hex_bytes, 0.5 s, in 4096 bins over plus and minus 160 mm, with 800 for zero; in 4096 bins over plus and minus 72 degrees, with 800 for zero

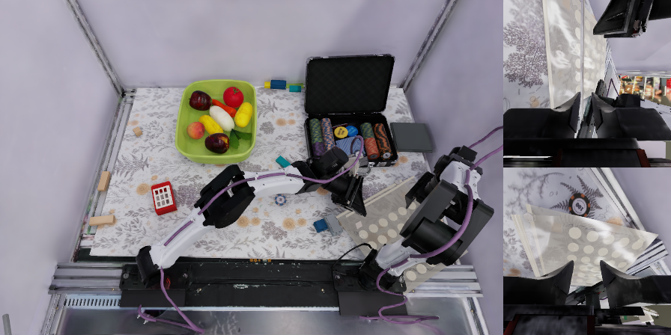R 488 886 367, 18 98 9, 68 -6 -73, 58. L 311 876 367, 86 46 -23, 31 -82 -48, 26. Camera 950, -2 86 51, 100 2 0

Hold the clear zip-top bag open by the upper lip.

A515896B66ED7438785CD800800800800800800B57
